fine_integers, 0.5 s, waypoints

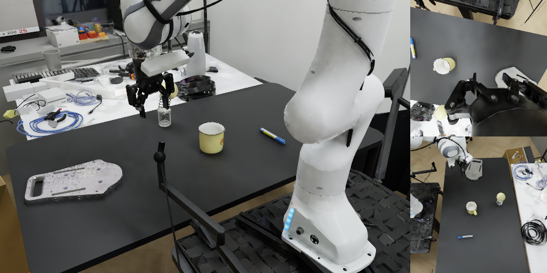R 436 224 237, -5 -6 -100, -21 98 -5, 78. Camera -427 556 683, 75 -43 -50, -50 -87 0
43636,22414,23680,3273,-30635,860,7793

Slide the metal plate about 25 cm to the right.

48824,39878,16679,-106,-32141,-222,5910
